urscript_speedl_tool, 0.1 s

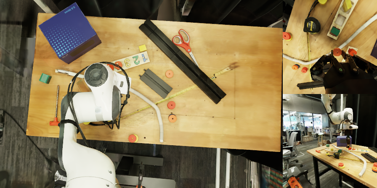R -120 948 97, 2 100 0, -53 1 85, 35. Camera 1023, 0 100 7, 100 0 0

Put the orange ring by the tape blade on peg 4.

speedl(in_tool([-0.072, 0.110, -0.059, -0.02, 0.01, 0.31]), a=5)
rq_move(255)
